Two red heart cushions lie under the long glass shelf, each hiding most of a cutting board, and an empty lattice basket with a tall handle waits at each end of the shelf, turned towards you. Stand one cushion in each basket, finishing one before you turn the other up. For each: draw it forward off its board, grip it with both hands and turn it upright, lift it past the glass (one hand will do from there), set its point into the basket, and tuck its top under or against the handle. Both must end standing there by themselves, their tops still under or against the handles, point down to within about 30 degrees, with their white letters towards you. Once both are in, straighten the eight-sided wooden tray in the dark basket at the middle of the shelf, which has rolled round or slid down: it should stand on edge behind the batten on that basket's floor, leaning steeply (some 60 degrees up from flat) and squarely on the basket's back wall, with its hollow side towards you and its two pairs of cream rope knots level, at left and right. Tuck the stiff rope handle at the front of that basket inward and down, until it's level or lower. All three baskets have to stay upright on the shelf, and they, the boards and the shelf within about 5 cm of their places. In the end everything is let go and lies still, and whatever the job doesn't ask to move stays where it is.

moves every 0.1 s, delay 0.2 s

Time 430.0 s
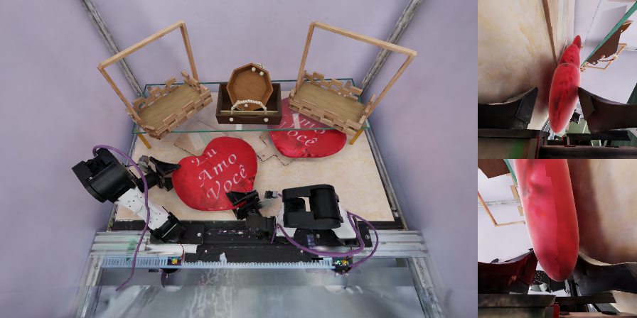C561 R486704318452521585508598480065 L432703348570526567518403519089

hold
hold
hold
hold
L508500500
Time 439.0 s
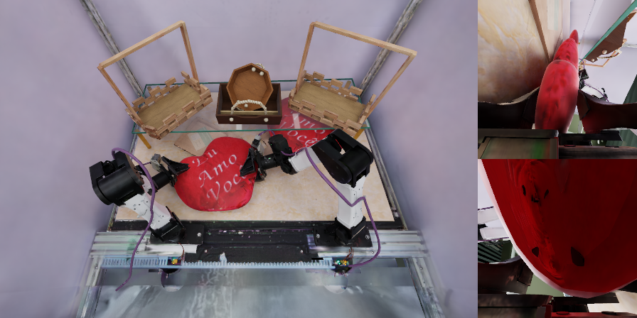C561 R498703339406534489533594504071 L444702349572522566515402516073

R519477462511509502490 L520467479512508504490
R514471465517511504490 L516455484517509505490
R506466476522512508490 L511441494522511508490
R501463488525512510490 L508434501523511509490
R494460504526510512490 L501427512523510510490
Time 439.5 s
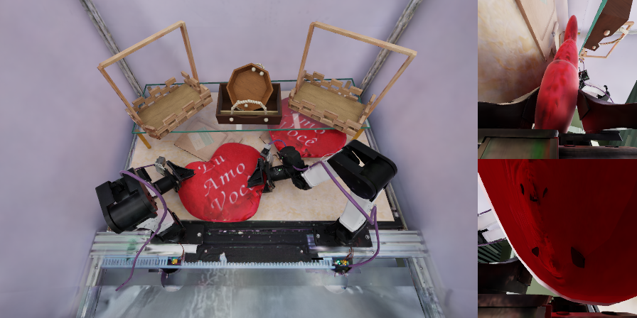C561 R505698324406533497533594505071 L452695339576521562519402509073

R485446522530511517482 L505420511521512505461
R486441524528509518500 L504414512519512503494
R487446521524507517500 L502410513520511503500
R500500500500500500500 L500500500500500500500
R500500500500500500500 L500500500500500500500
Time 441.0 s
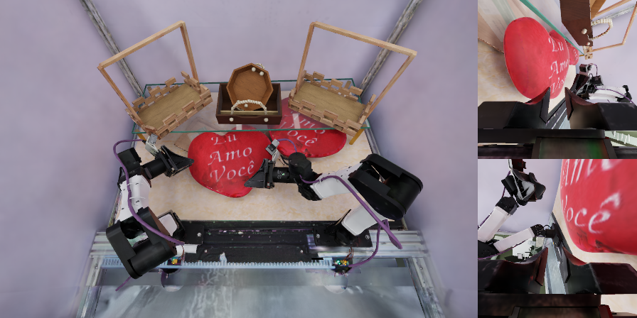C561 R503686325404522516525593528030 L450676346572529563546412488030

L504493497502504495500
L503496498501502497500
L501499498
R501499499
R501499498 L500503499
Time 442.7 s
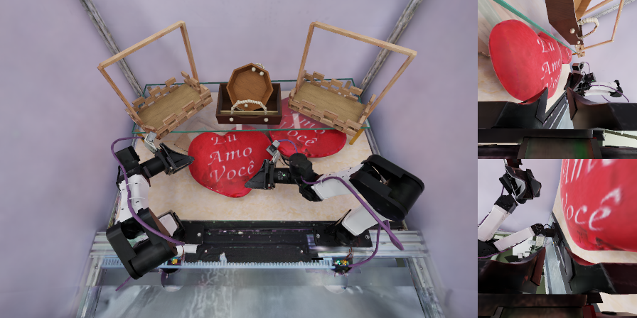C561 R504687323404523517526593526055 L451672345576522561540410482054

R507504510491531504516 L490486501507506513516
R507505516491533504506 L491489498506507513506
R506506521491535504500 L492489497505507513500
R506508523490536504500 L491488497505508514500
R506511525490536504500 L491487496505508514500
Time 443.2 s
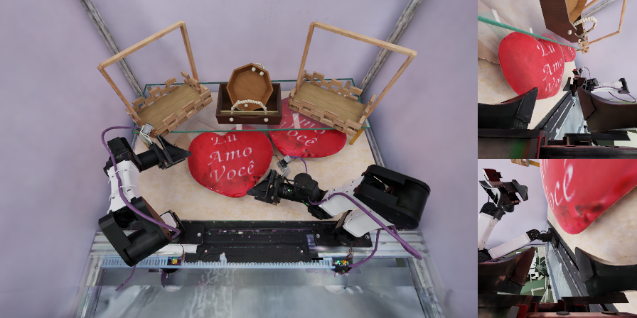C561 R509693317411528537533594508088 L447666347577527558549417474088

R507514526490537505500 L491486495505508514500
R508513526492536505500 L491487494505508513500
R508511524493534506500 L492489493504508511500
R507506523495530507500 L493491493503507509500
R506502522497527508500 L495493494502507508500
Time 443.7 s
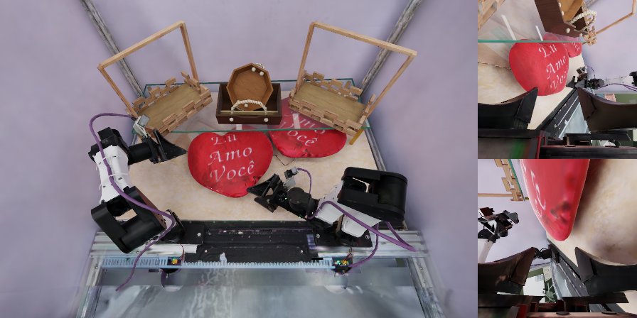C561 R509700319428534560533593486088 L443661347577535554559428463088

R504501520498524507500 L496493494502506507500
R501499518499521508500 L496492495502506507500
R500499516500520508500 L495492496502505506500
R501501514499519507500 L495492496502505506500
R500500512500515505500 L497494497501503504500
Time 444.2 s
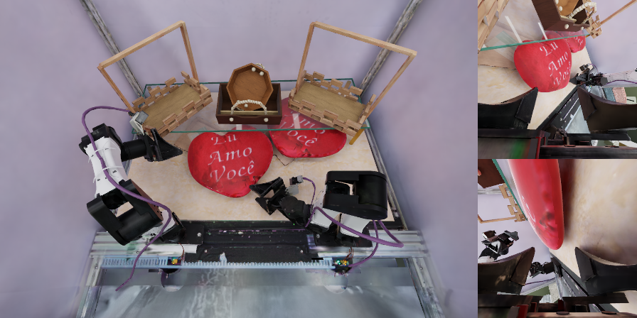C561 R512704322442535573526593476088 L441658346577540550562435457088

R500496512500511505500 L499496497501502503500
R500498510501509503500 L500498497
R500500508500507502500 L500498498
R500501508500506501500 L500497498
R499500506500505501500 L500497499
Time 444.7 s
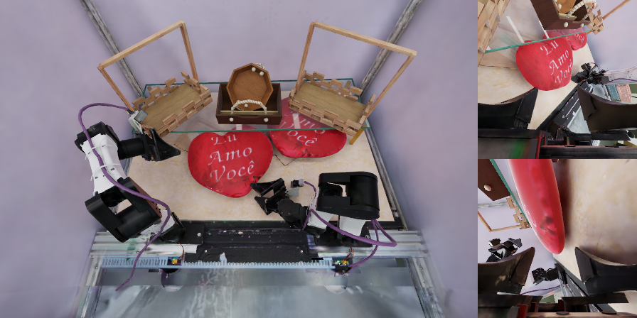C561 R512704323448534579520594473088 L440657346577542549563438454088

R499501505500504501500 L500497499
R500503503 L500497500
R501504501
hold
hold
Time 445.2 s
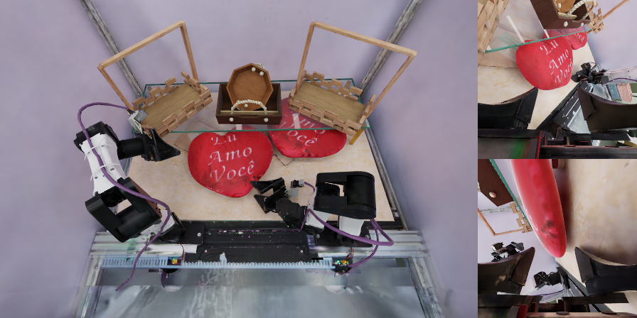C561 R512704325451533581517594472088 L440657345577542549564438454088

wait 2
R494500504
R489500508501499499500
R485502512
R484505512
R486509514500498496500
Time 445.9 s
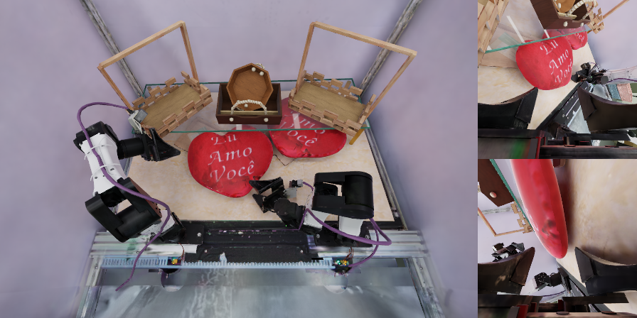C561 R509703326451531582515595472088 L440656345576542549564438454088

R486509513500498496500
R486509513500497496500
R485508512499497496500
R485508512499497496500
R485507512499497496500
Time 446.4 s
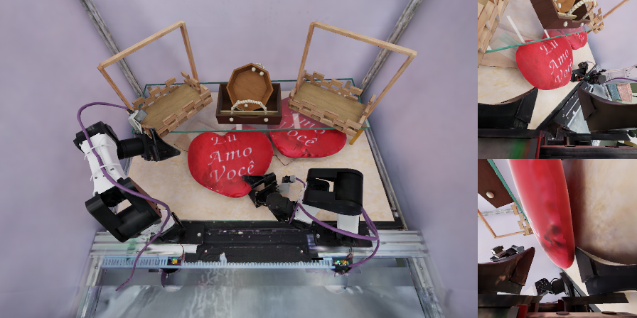C561 R503704331452530583514595473088 L440656345576542549564438454088

R490508508499497495500
R492505508500497496500
R492503508501497497500
R492501508502497498500
R493494508504498500500
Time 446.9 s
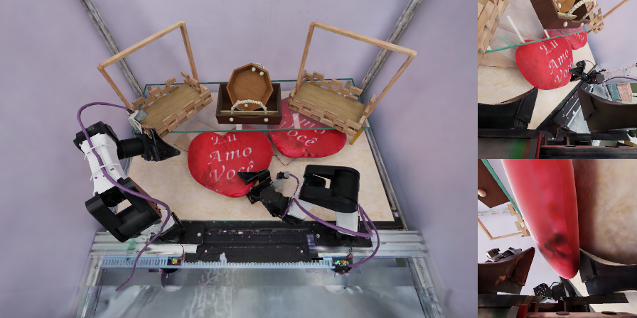C561 R499704335452532582516595473088 L440656345576542549564438454088

R495486506506498502500
R497486504506498503500
R497486504505498503500
R497488504504499504500
R498490503503499503500
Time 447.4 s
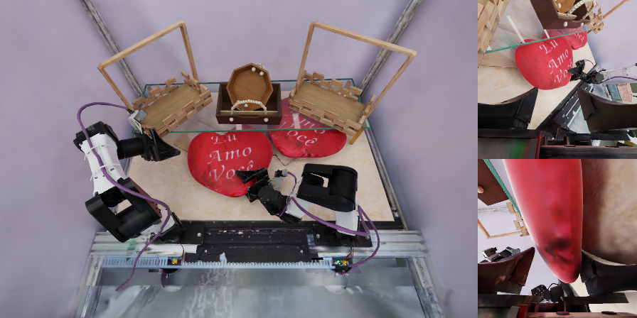C561 R497704336452530582518595475088 L440656345576542549564438454088

R498491504503499503500
R498491504503499503500
R498492503502499503500
R499494503501499503500
R499496501
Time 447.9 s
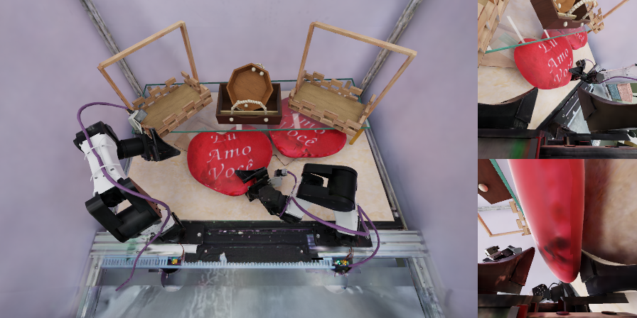C561 R497702337451528583517596478088 L440656345576542549564438454088

hold
hold
hold
R501502499
R501502499
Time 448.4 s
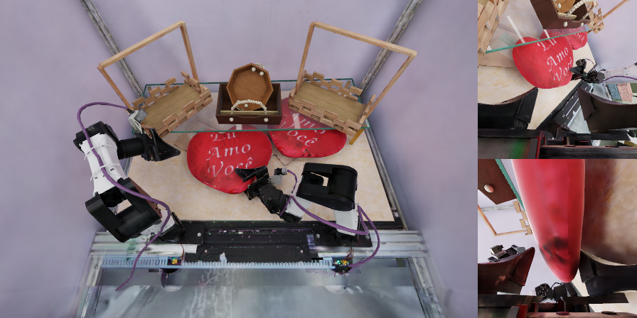C561 R496701337450526583514597479088 L440656345576542549564438454088

R501502499
R501502499
R501502499
R501502499
R501502499
R501508499498501498500
R502514498496501497500
R505517502496501496500
R509519505495501496500
R512516509496501496500
R515512512497500497500
R514509514497500498500
R510507515
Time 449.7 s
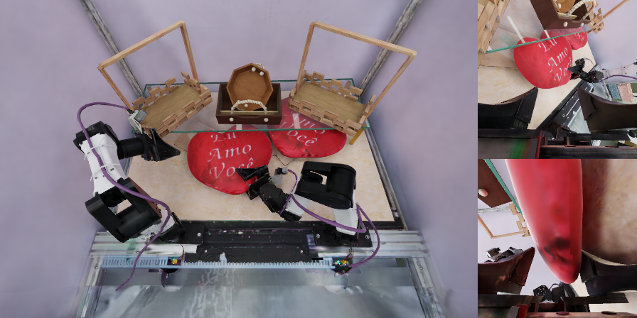C561 R498704339451529582516596476088 L440656345576542549564439454088

R505504516
R502504515
R500503511
R497499511502498499500
R496496511502497499500
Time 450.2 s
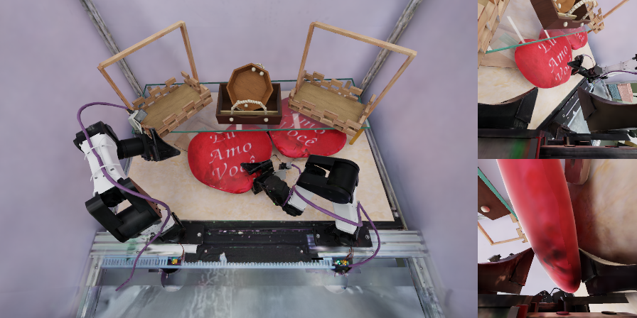C561 R502705346452531582516595473088 L440656345576542549564439454088

R497490509504498500500
R498485506505499501500
R497485504505500502500
R497485503504500502500
R497486503504500502500
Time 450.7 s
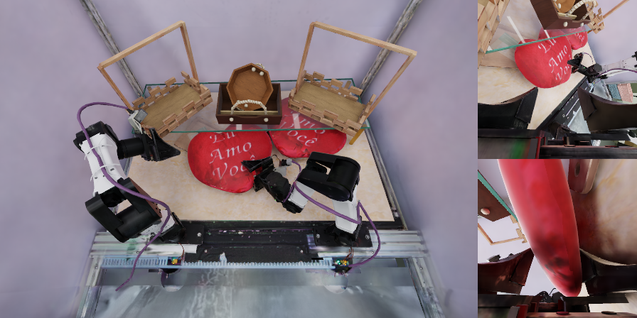C561 R503705348450531581518595474088 L440656345576542549564439454088

R497486503503500503500
R497486503503500503500
R497486503503500503500
R497486503503500503500
R497487503503500503500
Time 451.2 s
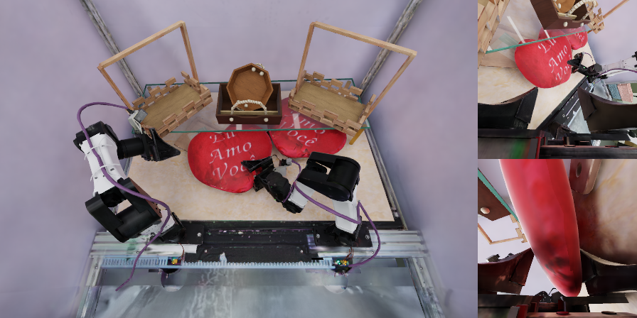C561 R503705348450531581518595475088 L440656345576542549564439454088

R498491503502500502500
R499495502
R499498502
R499499501
hold
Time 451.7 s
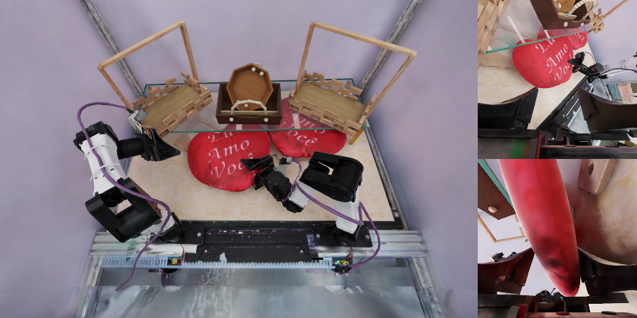C561 R502702349450528582517596478088 L440656345576542549564439454088

hold
hold
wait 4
R500501500500501500460
R500501500500500500460
R500501500500500500460
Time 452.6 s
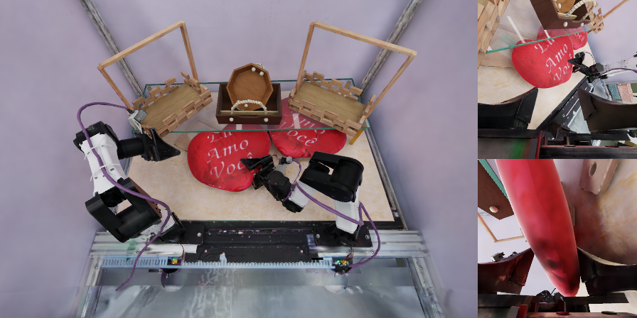C561 R502701349450527582516596478084 L440656345576542549564439454088

R500501500500500500460
R500501500500500500460
R500501500500500500460
R499495495497500504490
R497490490495499508490
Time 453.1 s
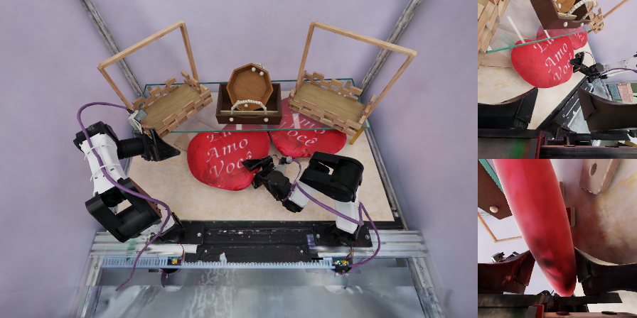C561 R502701349450527582516596478077 L440656345576542549564439454088

R496487480495498510490 L495514504495498495500
R496486473495497510490 L491527509490496490500
R497490472496497507460 L491529510490495490500
R498497466497497505460 L487536508486494486500
R500501463497498503460 L485536505485493484500
R502508457497498501460 L482538504483492482500
